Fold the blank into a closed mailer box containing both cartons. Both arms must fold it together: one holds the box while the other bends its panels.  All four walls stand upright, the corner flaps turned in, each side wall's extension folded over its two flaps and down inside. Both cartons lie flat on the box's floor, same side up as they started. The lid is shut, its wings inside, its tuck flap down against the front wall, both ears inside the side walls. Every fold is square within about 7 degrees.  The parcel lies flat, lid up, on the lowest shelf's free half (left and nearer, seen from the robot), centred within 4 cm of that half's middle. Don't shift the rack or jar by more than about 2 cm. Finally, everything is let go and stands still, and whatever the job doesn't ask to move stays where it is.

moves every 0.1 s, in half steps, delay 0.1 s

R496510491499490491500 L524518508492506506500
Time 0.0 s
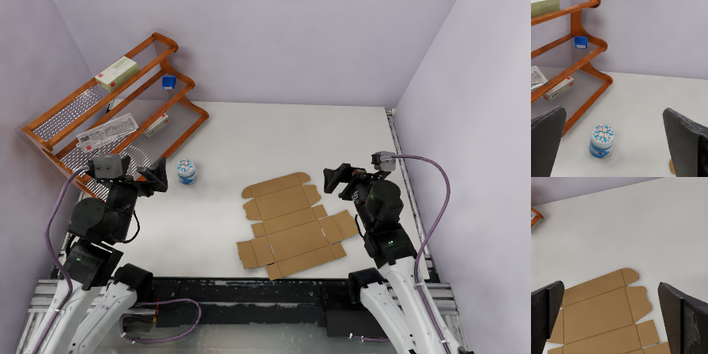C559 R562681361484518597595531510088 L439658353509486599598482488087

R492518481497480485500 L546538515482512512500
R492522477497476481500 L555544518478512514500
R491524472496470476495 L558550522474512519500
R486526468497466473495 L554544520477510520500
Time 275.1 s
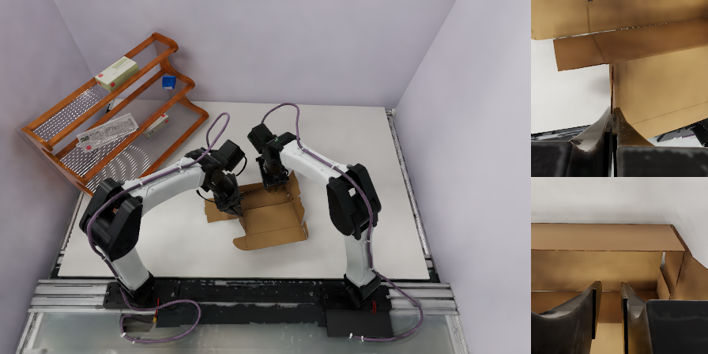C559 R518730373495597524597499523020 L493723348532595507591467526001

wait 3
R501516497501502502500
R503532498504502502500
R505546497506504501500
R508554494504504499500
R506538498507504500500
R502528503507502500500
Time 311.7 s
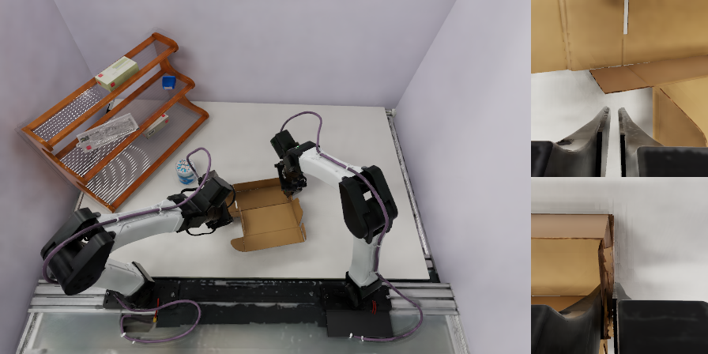C559 R532737372495597523598500521007 L485733348528583548589459519009

L493510519
L496506519
L499502520
L503498522
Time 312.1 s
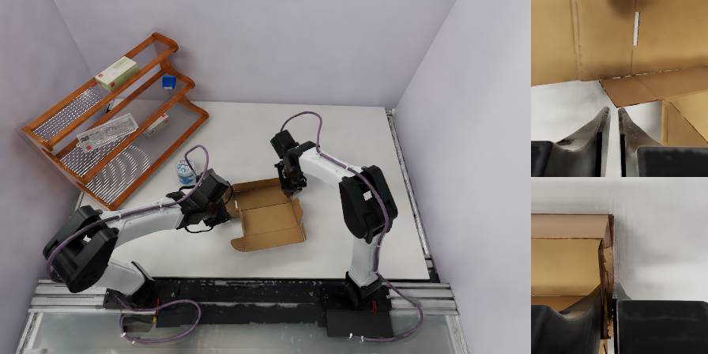C559 R532737372495597523598500521007 L483734350526584548590461521009

L507494524
L510492527
L510492527
L512494526
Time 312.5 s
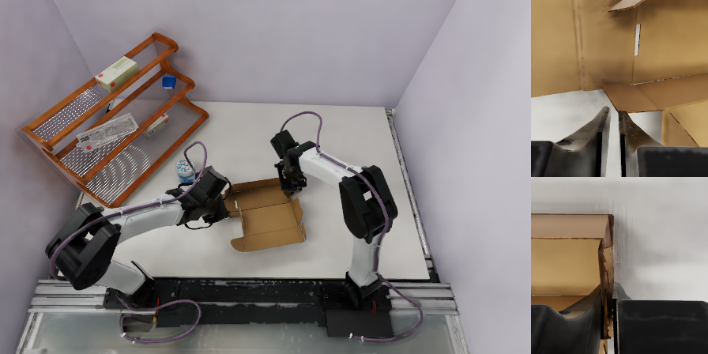C559 R532737372495597523598500521007 L482734352526584547590461521009

L512496526
L519496528
L523496531
L527494530
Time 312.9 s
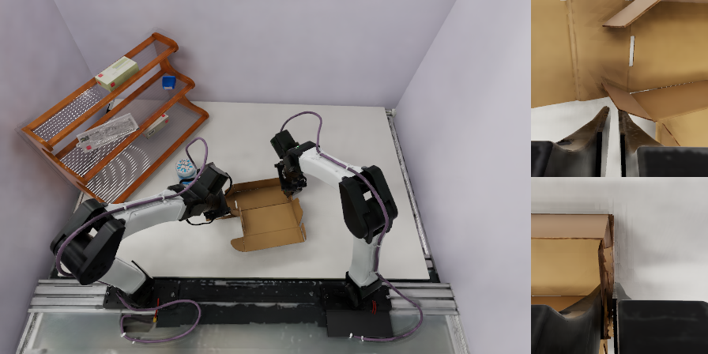C559 R532737372495597523598500521007 L483734355526584547590461520009

L527496526
L519496518
L515498512
L501496504
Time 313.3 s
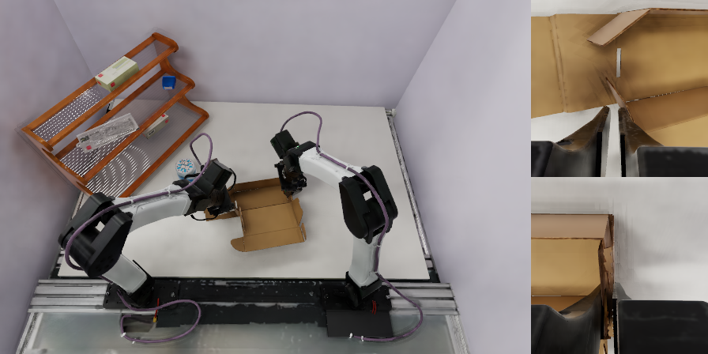C559 R532737372495597523598500521007 L485734358526584547590461520009

L489494502
L478492500
L471490495
L466488506494504502500
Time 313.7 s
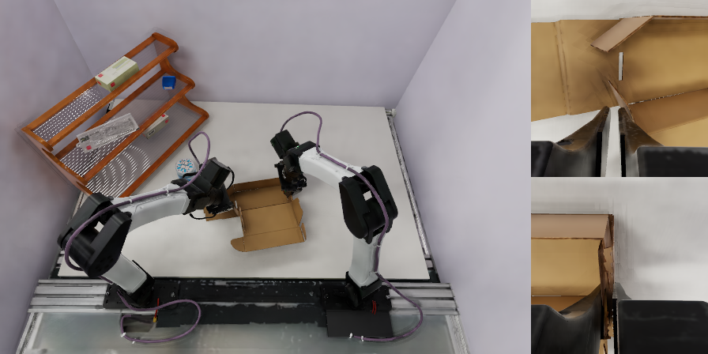C559 R532737372495597523598500521007 L484733359526584548589460520009

L463488517486508504500
L462490530477510505500
L468484538476514507500
L472490530473516506500
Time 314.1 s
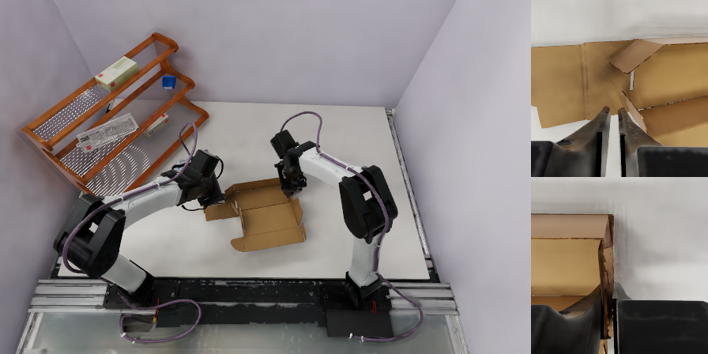C559 R532737372495597523598500521007 L478729365526585546589461522009

L476498514473518506500
L478502503474516505500
L487506492479514504500
L492504491481512503500
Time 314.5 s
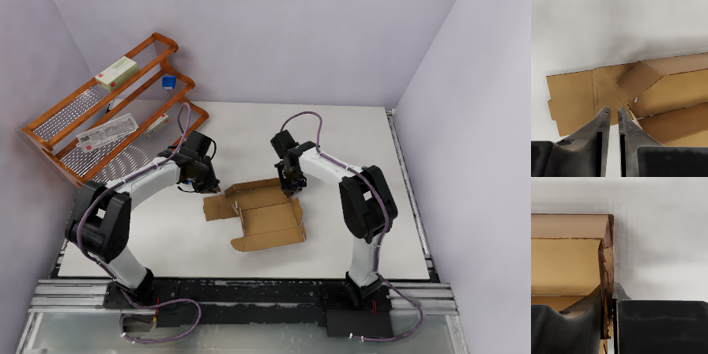C559 R532737372495597523598500521007 L474727371527589538591464520009

L494502494482510502500
L493500500484508501500
L489500502485506503500
L491500501485506503500
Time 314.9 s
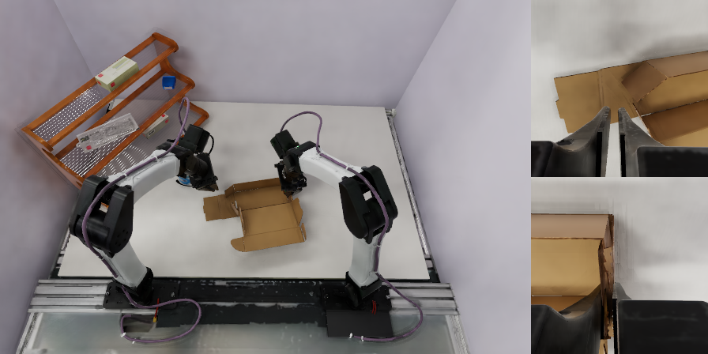C559 R532737372495597523598500521007 L472727373527591533592466519009

L493500500485506503500
L494502499487506502500
L497504492487504502500
L499506488488504501500
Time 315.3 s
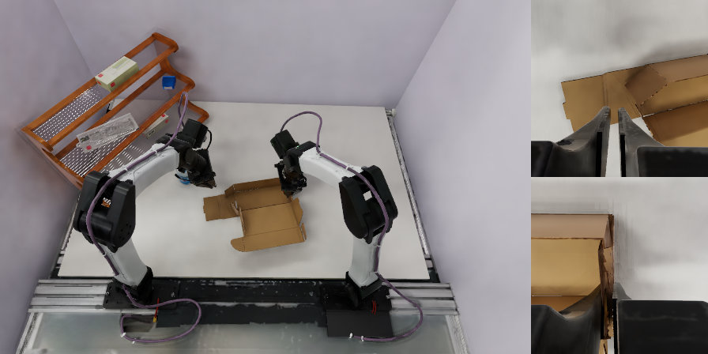C559 R532737372495597523598500521007 L470726375526592530593467518009

L502506489490502499500
L503504491490502499500
L503504491493500500500
L503504493493500500500
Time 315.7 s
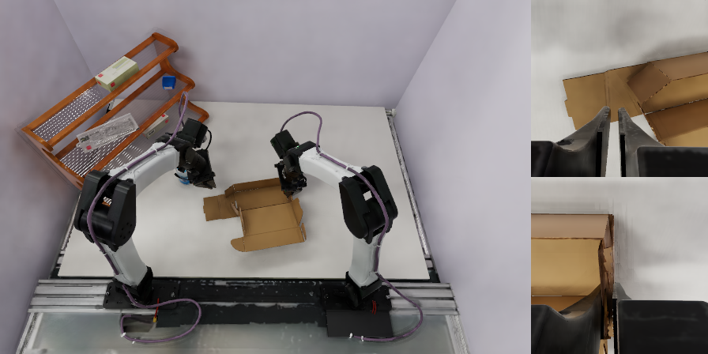C559 R532737372495597523598500521007 L470726374526592527593468518009

L501504494
L502502496
hold
hold
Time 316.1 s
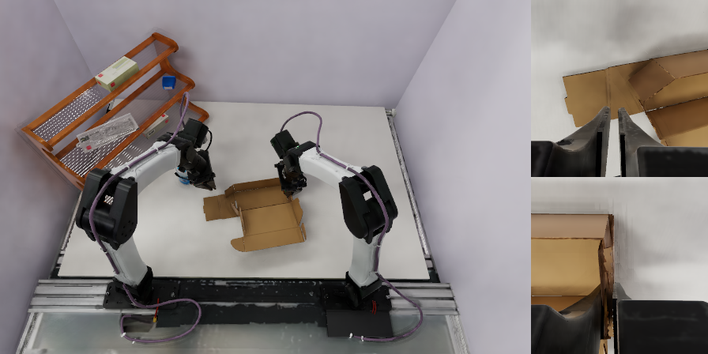C559 R532737372495597523598500521007 L470727373526593525593469519009

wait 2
L513504484
L526508466503498501500
L536514450
L541516439506498501500
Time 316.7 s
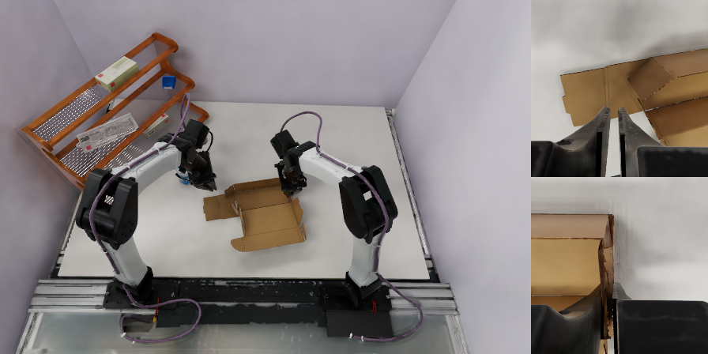C559 R532737372496597523598500521007 L472728371527593524593469519009

L537510444510494501500
L534508453513492501500
L532510465513490501491
L531512475513490501491
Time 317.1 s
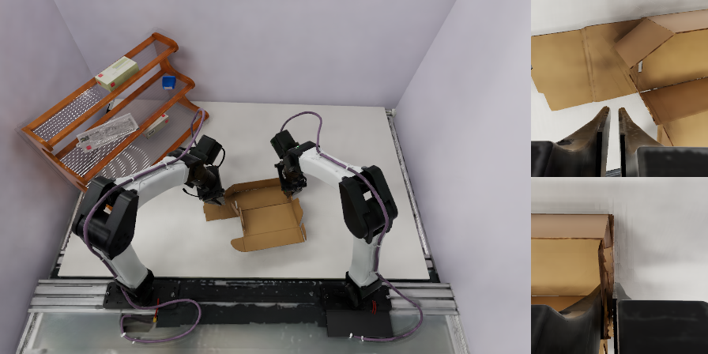C559 R532737372496597523598499521007 L479730360527594522593469517007

L528514496510490501500
L525514512510490501500
L522510522510492501500
L518510524508492502500
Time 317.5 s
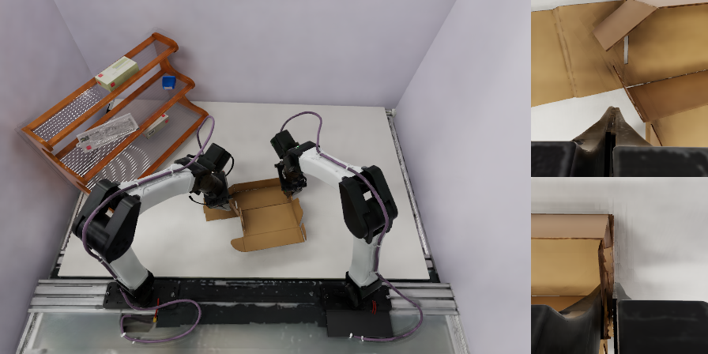C559 R532737372496597523598499521007 L484732358528593525593468518000

L520506523507494503500
L522498526508494502500
L524496525508496502500
L523500521507496503500
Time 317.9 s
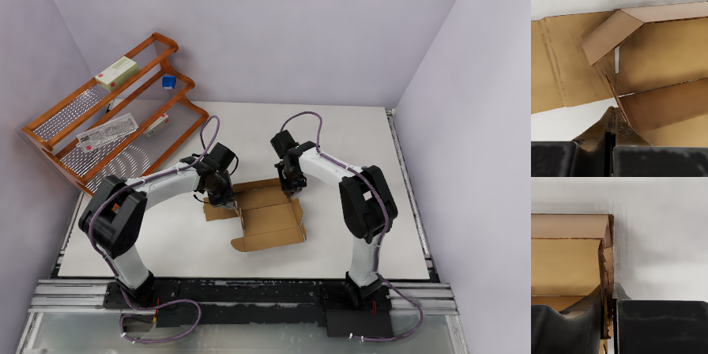C559 R532737372496597523598499521007 L487733360527593525593468519000

L517502515507496503500
L509502511507496503500
L493502507507496503500
L483502507507496503500
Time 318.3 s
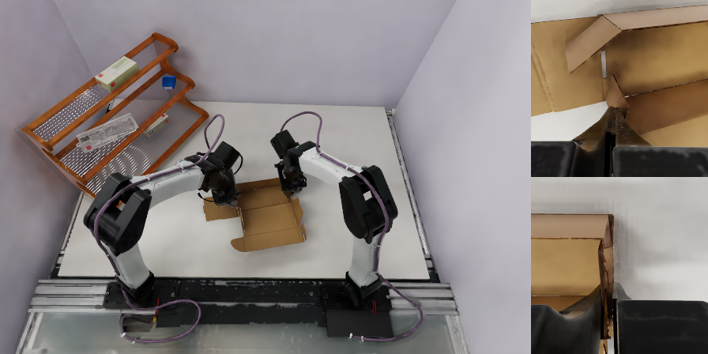C559 R532737372496597523598499521007 L489733361527593525593468519000

L476500507507496503500
L471502503507498503500
L452502508507498503500
L438500512507498503500
L432496521508500502500
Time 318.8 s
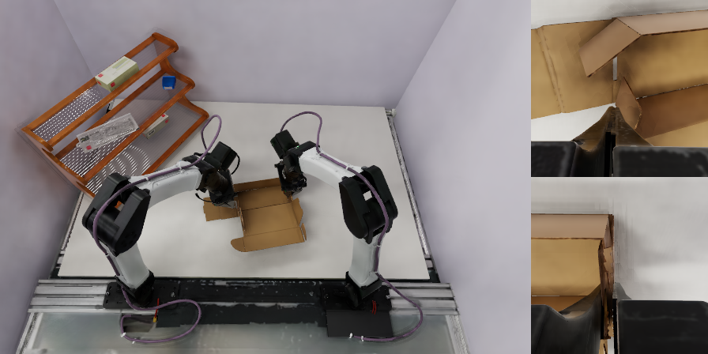C559 R532737372496597523598499521007 L486734361526593525593469521000

L436496523507502500500
L448498527507506500500
L457500533506506501500
L470500539506508501500
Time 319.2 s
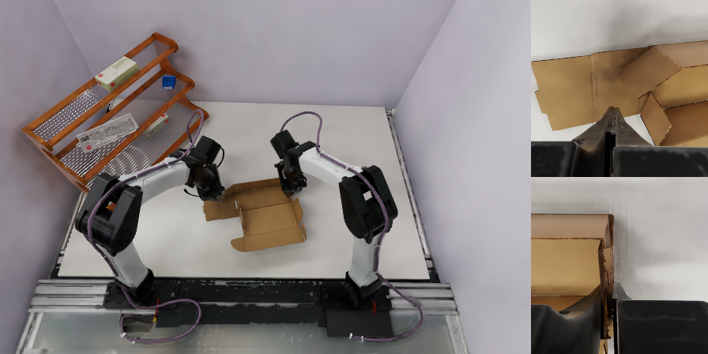C559 R532737372496597523598499521007 L476734366525593527592469523000

L482500548504508499500
L496502548503506501500
L504506543501506502500
L513508534
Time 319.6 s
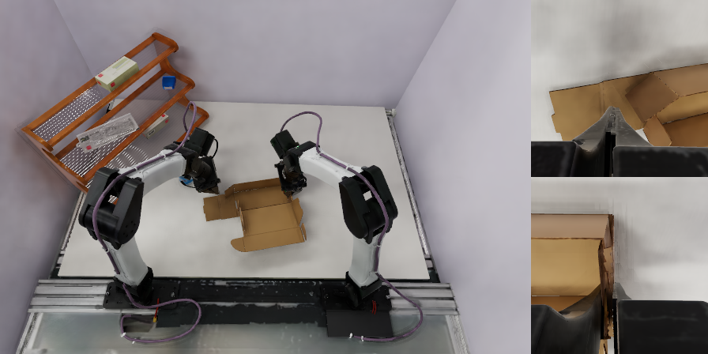C559 R532737372496597523598499521007 L474733374526592529592468521000

L518510531
L515508519
L509506506
L509502492
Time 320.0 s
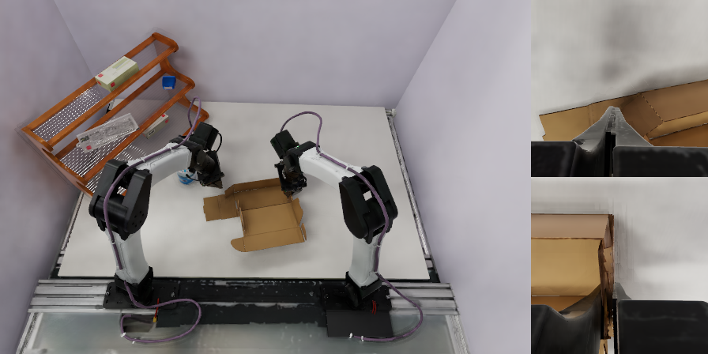C559 R532737372496597523598499521007 L476735379526592529592468521000

L512500485
L516500480
L519498475
L517500475
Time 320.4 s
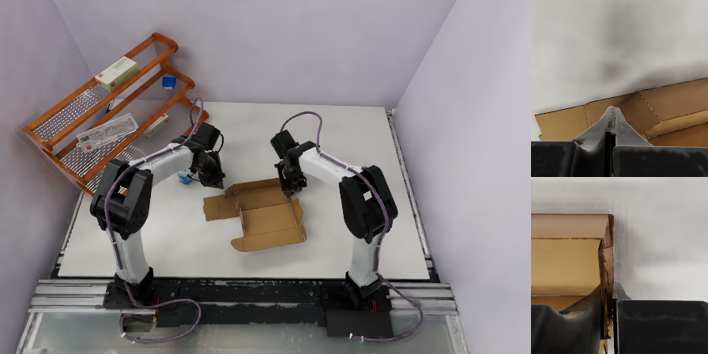C559 R532737372496597523598499521007 L478735378526592528593468520000

L514498474
L511498476
L509498475
L510496479
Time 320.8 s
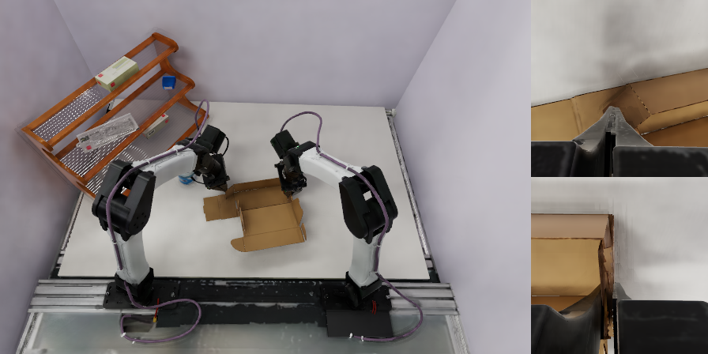C559 R532737372496597523598499521007 L481735376527593526593468519000

L509494482504496502500
L511492488506496501500
L512490489507496503500
L516490492507496503500
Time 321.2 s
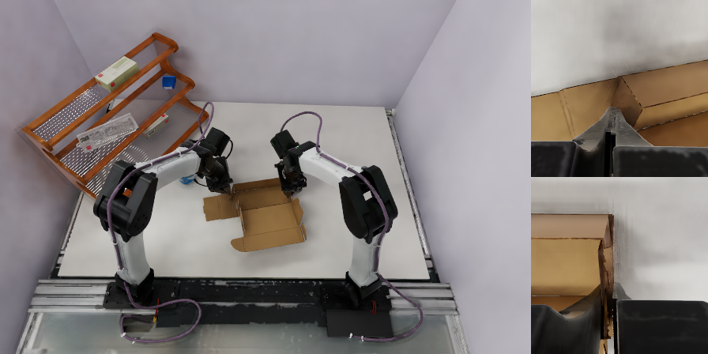C559 R532737372496597523598499521007 L483735373527593525593468519000

L520490494507496503500
L513490498507496503500
L505490504507494503500
L492488506508494502500
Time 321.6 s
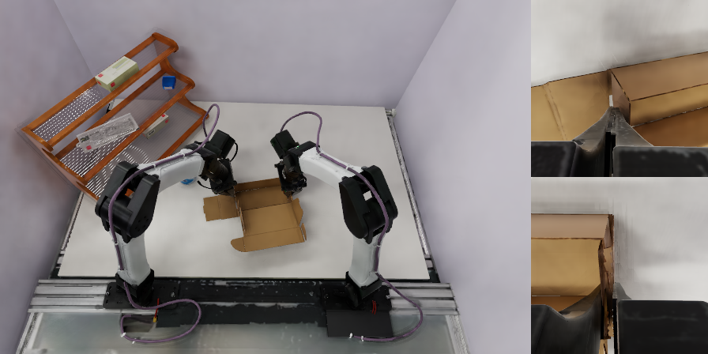C559 R532737372496597523598499521007 L486735372527593525593468518000

L482486505508494502500
L475484502508496502500
L473484496508498502500
L471486495507496503500
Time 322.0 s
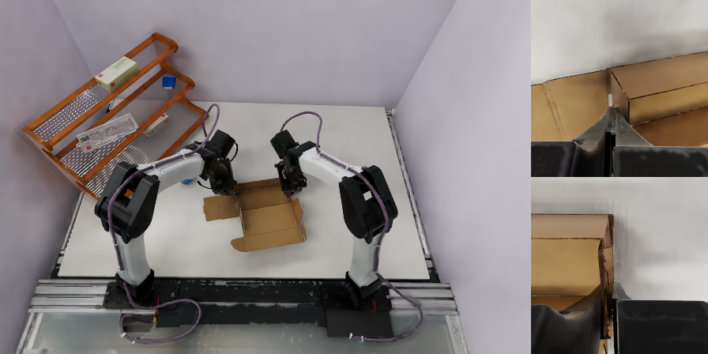C559 R532737372496597523598499521007 L486735371527593525593468519000

L468488495507498503500
L468490495505498504500
L466492492505500504500
L471492493505500504500
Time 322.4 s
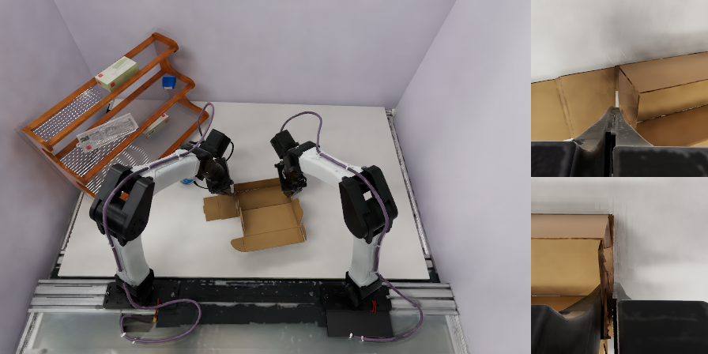C559 R532737372496597523598499521007 L483733372527593527592467520000

L477494491
L484496491
L484498491
L484498491
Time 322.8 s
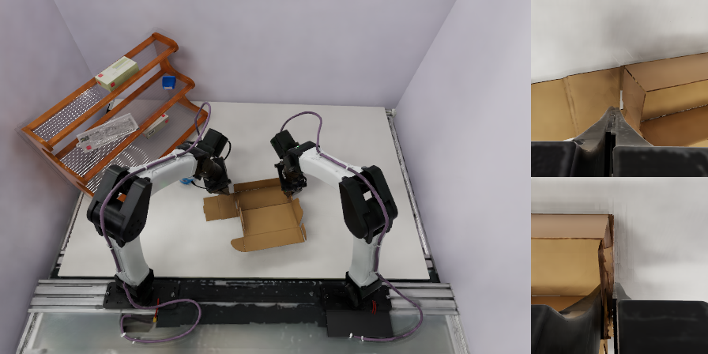C559 R532737372496597523598499521007 L482733372527592527592467520000

L487496494
L491496501
L495498503
L497504502
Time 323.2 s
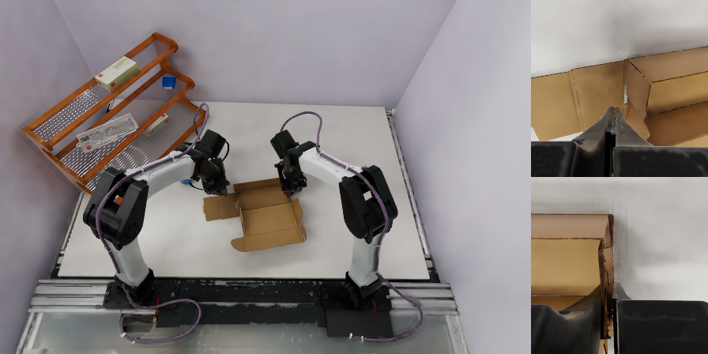C559 R532737372496597523598499521007 L481732370527592528593467519000

L497504499
hold
hold
hold
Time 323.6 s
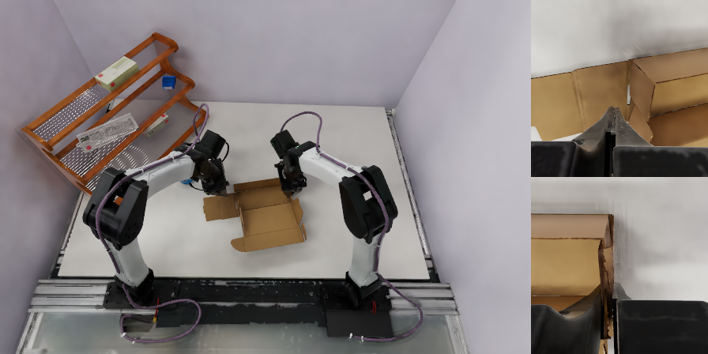C559 R532737372496597523598499521007 L480733370526593528593468519000

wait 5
L485486496505498489514
L467472486510498479508
L451458480515496468510
L455444482518498462500
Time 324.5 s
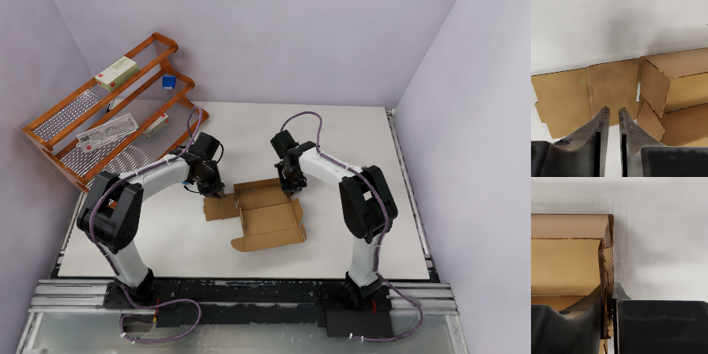C559 R532737372496597523598499521007 L475732368527591530591466522009

L468446485520502461509
L477458484518506462507
L493474486512510471505
R500500500501500504494 L496482486508510476507
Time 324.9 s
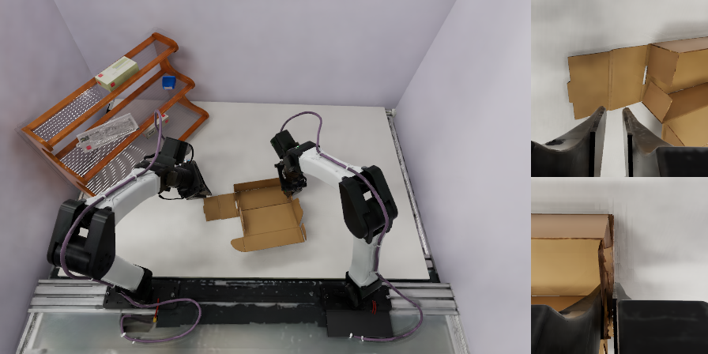C559 R532737372496597523598499521007 L466725366539583540584450522016

R501500502500500507494 L498484489507510478507
R500500500498498508494 L494486487507508481505
R500500500499498510494 L491486487507508481507
R503500501499498510494 L498486489508508483507
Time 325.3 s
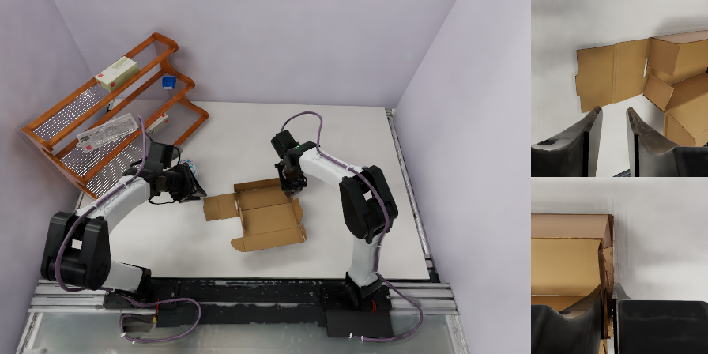C559 R532737372495597523598500521007 L462724364544579543580444521024

R501500502499498510494 L501490490506508484505
R501500502498498508494 L502492489504508485500
R501500502500498507494 L501490490504508485500
R500500500500500507494 L503490493504508488500
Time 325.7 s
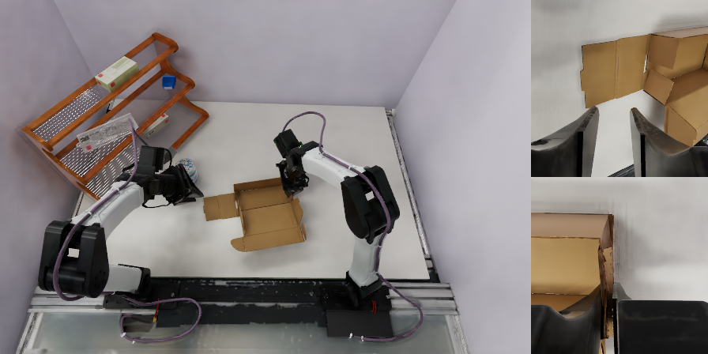C559 R533737372491597522598504521007 L460723362548576544577440520029

R502500499500500507494 L508492494505508489500
R503500501499500510494 L514494496503510491500
R503500501498500511494 L515494497502510492500
R503500501497500514494 L513494498502508492500
